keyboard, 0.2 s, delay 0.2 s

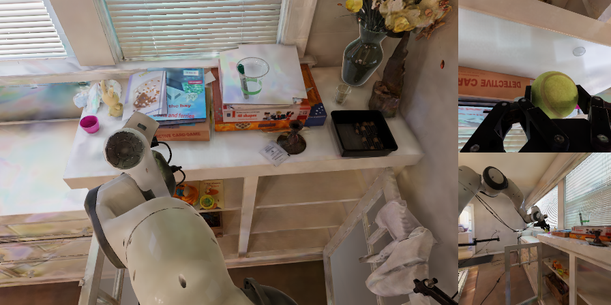R -277 680 527, -26 76 60, -92 -2 -39, 63. Camera 1135, 1 80 60, 100 -1 0

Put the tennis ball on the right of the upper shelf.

> d17 f5 s21 x40
